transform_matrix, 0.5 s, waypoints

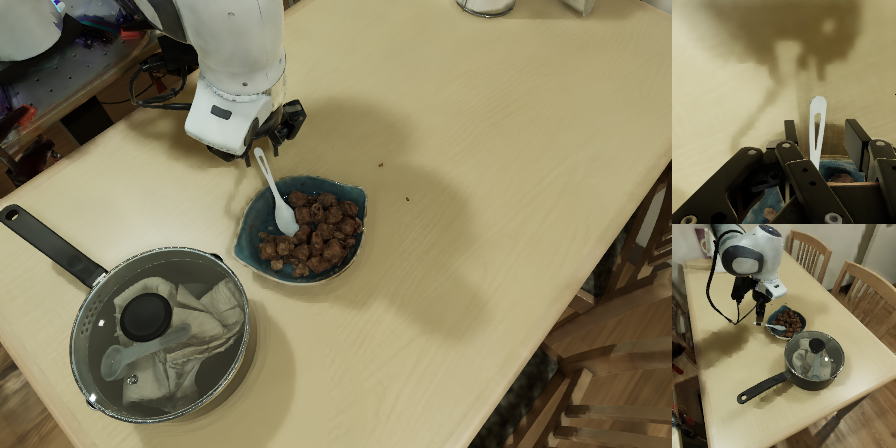R 512 68 74, -18 9 -98, 45 89 0, 40. Camera 841 -171 599, -28 36 -89, 78 62 1
matrix: -0.874 0.449 -0.183 0.512 0.440 0.893 0.092 0.068 0.205 0.000 -0.979 0.074; gripper: 0.040

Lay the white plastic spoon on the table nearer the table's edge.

matrix: -0.872 0.451 -0.191 0.510 0.442 0.892 0.091 0.069 0.211 -0.005 -0.977 0.074
